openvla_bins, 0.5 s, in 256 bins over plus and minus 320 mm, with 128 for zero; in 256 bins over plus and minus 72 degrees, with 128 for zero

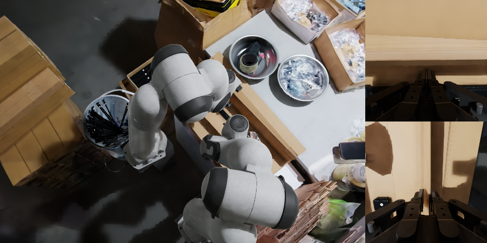R 214 90 1245, 3 25 97, -77 63 -14, 11. L 195 -104 1322, 7 22 97, 64 74 -21, 1. Camera 1249, 0 -26 -96

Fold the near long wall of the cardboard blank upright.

128 128 128 128 128 128 0 128 128 128 128 128 128 3
